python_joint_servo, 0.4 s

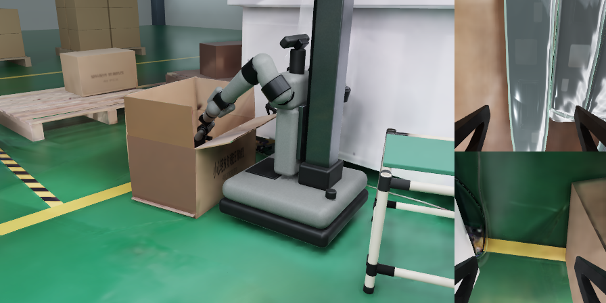R joints 50 82 79 -120 -10 -86 -81, 288 -391 328, 23 -9 -97, 8 99 -7, 89. L joints -50 -12 -70 -33 9 38 -40, 519 -41 127, 8 -15 -99, -97 -22 -5, 80. Camera -738 1470 894, 55 -76 -34, -81 -59 0
right.servo_j([0.875, 1.425, 1.386, -2.099, -0.179, -1.493, -1.407])
right.gripper.move(0.089)
left.servo_j([-0.876, -0.206, -1.218, -0.579, 0.152, 0.658, -0.705])
left.gripper.move(0.080)

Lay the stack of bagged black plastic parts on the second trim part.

left.servo_j([-0.877, -0.215, -1.209, -0.558, 0.139, 0.662, -0.706])
